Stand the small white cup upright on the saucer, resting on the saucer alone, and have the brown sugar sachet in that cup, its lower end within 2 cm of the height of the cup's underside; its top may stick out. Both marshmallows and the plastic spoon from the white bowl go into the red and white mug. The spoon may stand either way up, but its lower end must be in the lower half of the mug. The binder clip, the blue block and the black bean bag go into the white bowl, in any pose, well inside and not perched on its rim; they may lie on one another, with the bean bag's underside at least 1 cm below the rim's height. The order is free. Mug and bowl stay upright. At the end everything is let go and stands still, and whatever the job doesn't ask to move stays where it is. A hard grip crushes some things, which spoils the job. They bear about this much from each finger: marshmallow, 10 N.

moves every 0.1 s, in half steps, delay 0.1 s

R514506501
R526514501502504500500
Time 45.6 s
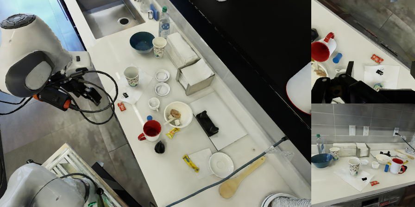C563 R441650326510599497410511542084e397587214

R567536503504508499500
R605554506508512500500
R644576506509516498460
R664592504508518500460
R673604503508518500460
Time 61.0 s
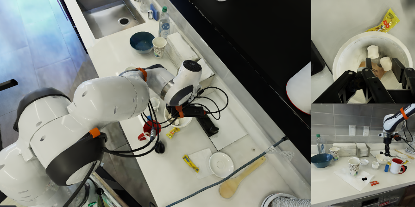C563 R532711339497599485400496497034e455590277

R505510517
R503512515
R504512513
R504512513
R504510509
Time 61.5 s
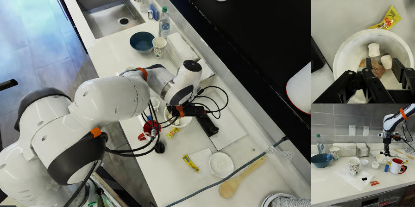C563 R532711340497599487400496495034e455591277

R503506507
hold
hold
R498496498
R496496497
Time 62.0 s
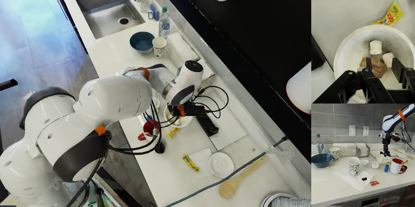C563 R533712341496599487400495495034e456592279

R497498495
R497498495
R497498495
R497498495
R497498495
R497498495
R497498495
R497498495
R497498495
R496498497
R496498497
R496498499
R496498499
R499510496506502503500
R500522492509504504500
R502540488511506504500
R507556487512504502500
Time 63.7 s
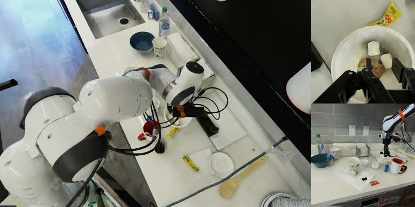C563 R532714340493599488400493496034e457592278

R508566491510504500500
R507574497507502497500
R507570503505500497500
R509564506
R511552508
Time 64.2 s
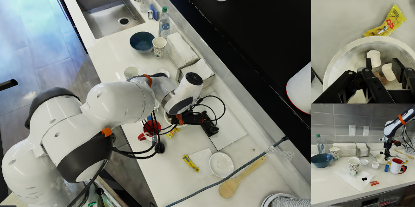C563 R531723337491599491400491498034e458593279

R513542509
R512534511
R512530511
R513524509
R513520509
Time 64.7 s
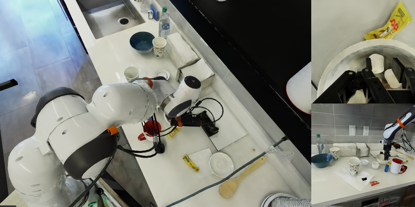C563 R530728337491599491400491498034e460595280

R513518509
R512516511
R512516511
R511516508
R507512505
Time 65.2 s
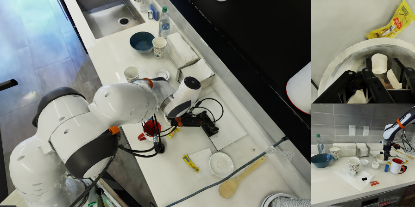C563 R531729338493599492400492498034e461595281

R506506503
R504500503
R502496502
R502496502
R502496502
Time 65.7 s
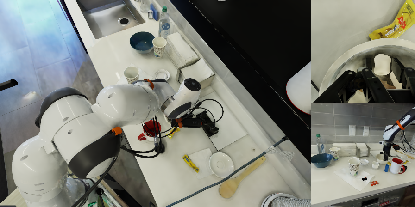C563 R532730338493599493400493498034e462596281

hold
hold
hold
hold
hold
R498500498500500502486
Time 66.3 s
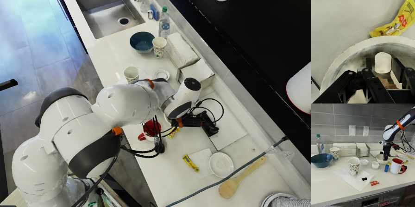C563 R532730339493600493400493497034e462596281

R498500498500500502486
R498500498500500502489
hold
hold
hold
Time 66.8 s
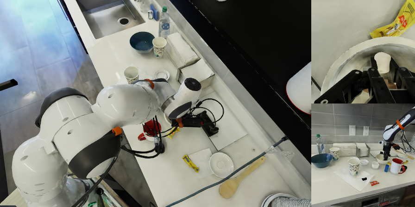C563 R532730338493600493400493497019e462596281

hold
hold
hold
hold
hold
hold
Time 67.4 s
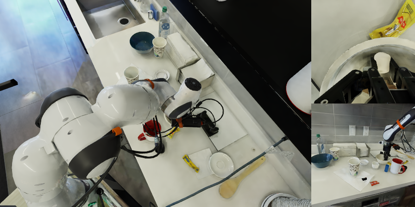C563 R532730338492599493400492497019e462596280

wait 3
R502484502
R504468503
R503436505
R502408502
R487382495501524496500
R472368484502546492500
R447364469500572490500
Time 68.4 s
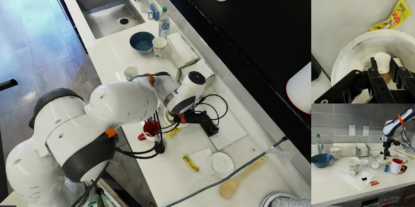C563 R534719340492599493400492502019e458593278

R423366454500588488500
R389394433500598488500
R363420418500604488500
R351456410502600490500
R351480408504592489500
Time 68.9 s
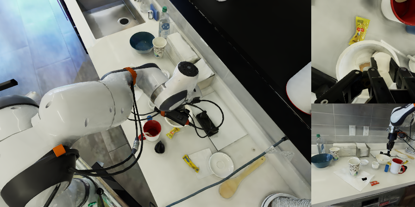C563 R522699334494600496415497553019e443582266

R375496421505578487500
R397506433507566487500
R426506451506548489500
R448506465506536489500
R469502480504522491500
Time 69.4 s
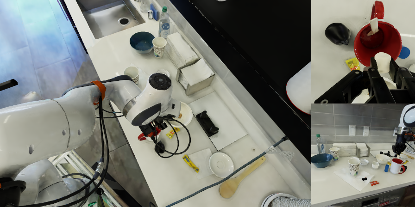C563 R503698322496600498444499583019e427577253

R482500488503514493500
R489500494503508493500
R493500497503506493500
R494500497503506493500
R494500497503506493500
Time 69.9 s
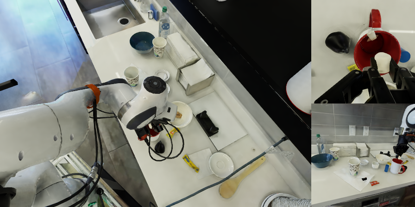C563 R500698321497600499449499586019e424576250

R493500497503504494500
R495498495
R497498495
R501498496
R504500499
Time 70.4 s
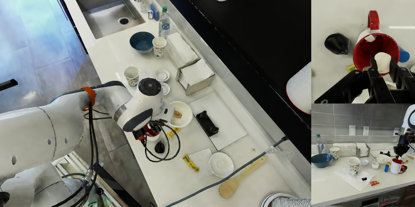C563 R499698320499600500451499587019e422576248

R504500499
R504502501
R504502501
R504502503
R502502502
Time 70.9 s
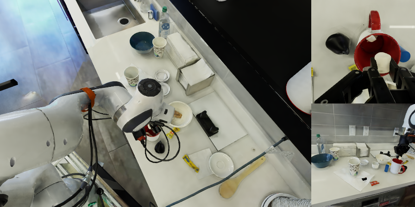C563 R499698320500600500451499587019e422576248

R502502502
R502502502
R504502503
R504502503
R504502503
R504500503
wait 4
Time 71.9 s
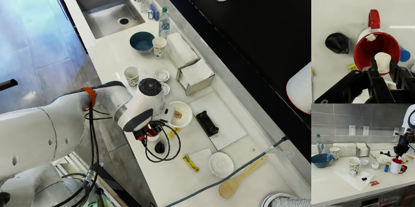C563 R500698320500600500451499587019e423576248

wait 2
R498516498
R498532498
R500556498
R500574498
R498576498
R499570496
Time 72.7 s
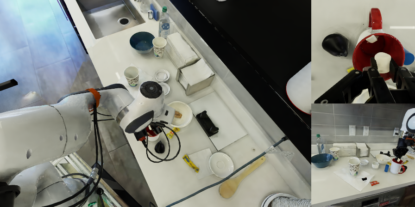C563 R500704321499600500451500587019e426576251

R498554498
R498542498
R498530498
R497522495
R497514495
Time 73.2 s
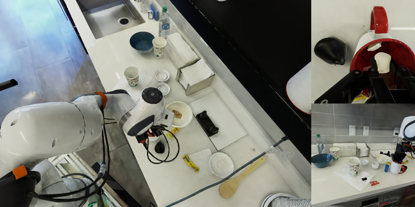C563 R500714321499600499451500587019e431577256

R497508495
R497504495
R497502495
R497502495500500498507
R495502495500500498507
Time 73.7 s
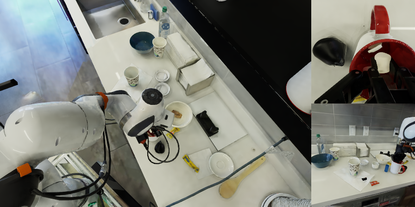C563 R500715321499600500451500587021e432578257

R495502495500500498505
R493504495
R493504495
R493504495
R493502495
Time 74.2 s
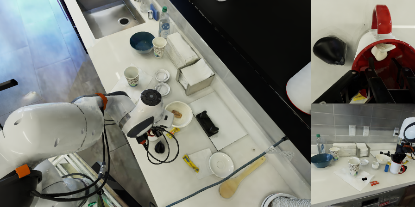C563 R501715321500600501451500587027e432577257

R493502495
R493502495
R494502497
R494502497
R496502497
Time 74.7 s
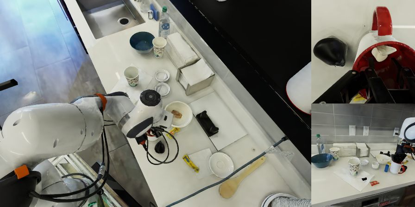C563 R500715320500600500451500587027e431577256

R496502497
R496502497
R496502499
R496502499
R496502499
R496502499
R496488499
R496474499
R500438502
R505404505
R530406526500526502522
R554422545502550502522
R588456572501574504519
R615486592501586506510
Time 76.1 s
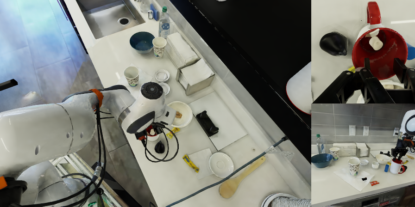C563 R503704323501600501462499593043e429577254

R629512603500592508500
R633530610500594510500
R621546601500588512500
R608552592500582512500
R587550576500568512500
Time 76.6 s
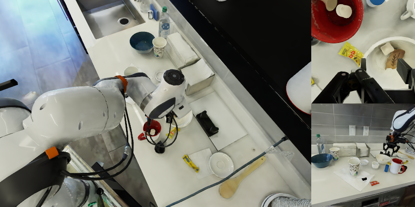C563 R522706337502600503515497599049e442582266

R571544565500558510500
R549530550500544510500
R535518539500532508500
R521506531500522508500
R511498525501514506500
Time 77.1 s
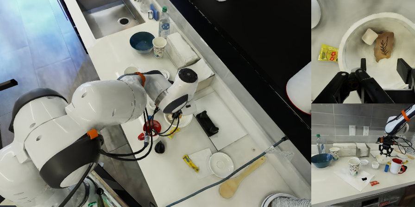C563 R533714345500600503543498590049e453589276

R506492522501510506500
R504492519501506506500
R503492517501506506500
R503494515501506506500
R503496515499504506500
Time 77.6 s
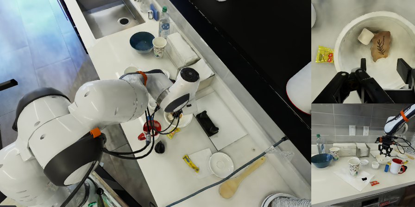C563 R534714346500600503546498589049e454590277

R504498511
R503500507
hold
hold
hold
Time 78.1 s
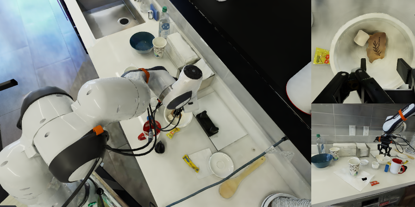C563 R534714348497600502547499588049e455591278

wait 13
R500516498501502496500
R503534496502502492500
R504556499502502490500
R510574502502502490500
R512580502502502490500
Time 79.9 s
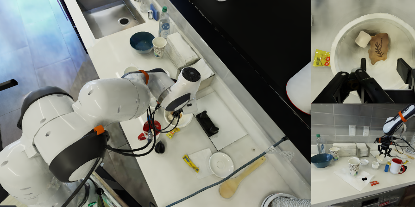C563 R533717347498600503548498588049e456592279

R515580505500502492500
R517568507499500494500
R517556507501500494500
R518542510501500494500
R518534510501500494500
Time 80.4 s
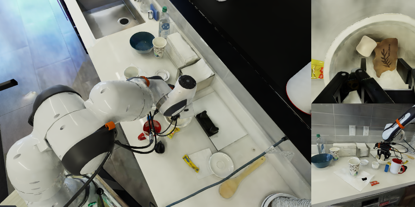C563 R533727347499600503548498588049e458595282

R518526510501500494500
R518520510501500494500
R518516510501500494500
R518514510501500494500
R518514510501500494500
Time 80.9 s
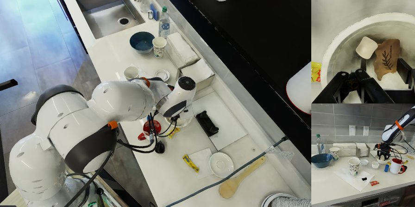C563 R533729347500600503548498588049e459596283

R517514509
R511512506
R507506503
R504500503
R502500500
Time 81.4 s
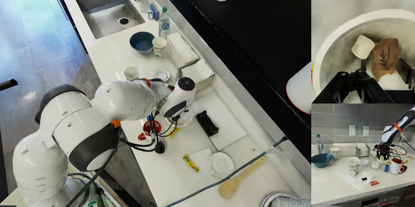C563 R535731348502600503548496587049e460597284

hold
hold
hold
R500500498500500500460
R500500498500500500460
R498500498500500500460
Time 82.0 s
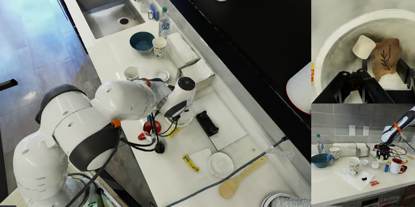C563 R536731348502600503548496587042e460597284

R494504497500500500463
R494504497500500500464
R494504497500500500464
R494504499500500500464
R494504499
R494504499
R494502499
R494502499
R494502499
R494502499
R494502499
R494502499
R494502499
R494502499
R494502499
R494502499
R498490500
R500476502
R503446507
R508418510
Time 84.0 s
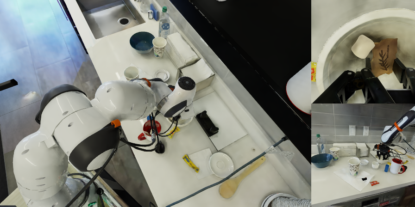C563 R536731348503600503548496588036e460597284

R493404503496496489490
R476400489492490476490
R443412479486482455490
R420426472485478442490
R419448476491482453490
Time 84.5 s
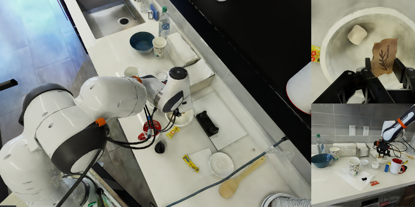C563 R537719349520598499542493591036e453592282

R405450486490482455490
R429452486494488466490
R425440496489484453490
R444446497493488464490
R437444508485486452490
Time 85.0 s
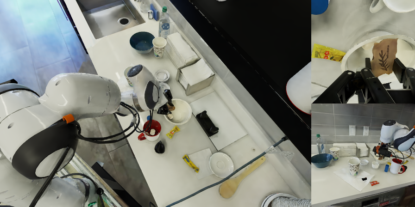C563 R523713350548588496527490596036e440585278

R433442518481484441490
R437450529476484434490
R441460539476486434490
R457472541478490445490
R476484540481494453490
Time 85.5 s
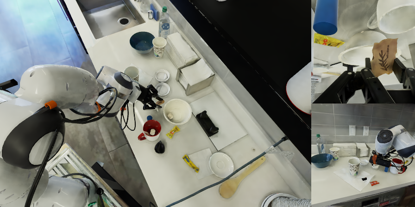C563 R509708355576565493513495599036e432584279

R496490532485496464490
R507492528489498473490
R513488519493500482490
R514484511494502489490
R513480507498502491490
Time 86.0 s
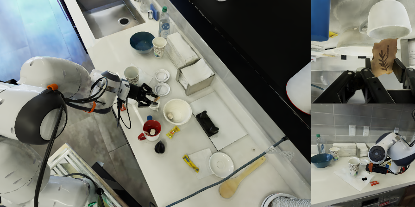C563 R506709360586550492508501600036e428587288

R511480504497502493490
R509480504497502495490
R508482502497502495490
R506484503
R504490501
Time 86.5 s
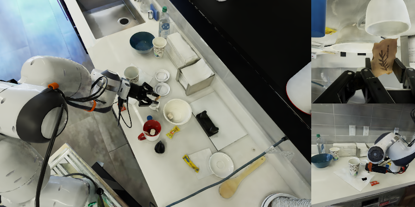C563 R507707361588548492509500600036e428588288

R502496498
R503500496
R503502496
hold
hold
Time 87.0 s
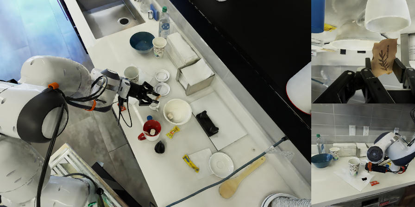C563 R507706361588547491509502600036e429588288

hold
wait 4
R496512497504504501490
R496524497506506499490
R494536499506506499490
R492546500506504499490
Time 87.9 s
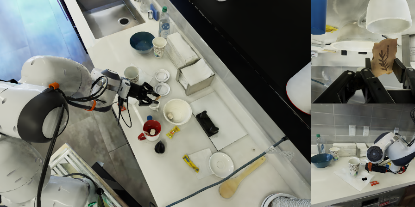C563 R507707360588547490510502599036e429588289

R491544502506502499490
R493540505
R497530507
R498524508
R500518508
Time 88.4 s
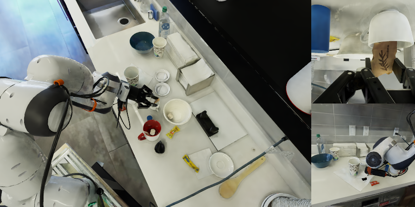C563 R505713360587547489512501599036e429590292

R500512508
R500510508
R500508508
R500508508
R500508508
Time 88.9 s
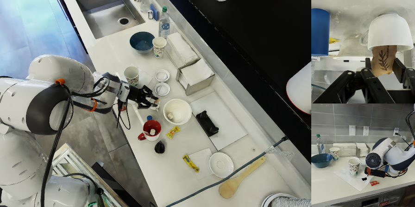C563 R505714360587547489512501599036e429591293

R500508508
R501506506
R501502504
hold
hold
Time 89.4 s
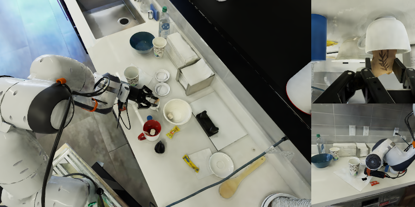C563 R505715361588547490512499599036e429592294

hold
hold
hold
R500498498498500500514
R500498498498500500512
R500498498498500500512
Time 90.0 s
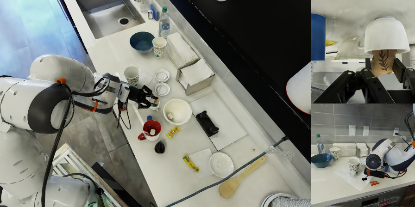C563 R505715361588547491511499599039e429592294

R500498498498500500505
hold
hold
hold
hold
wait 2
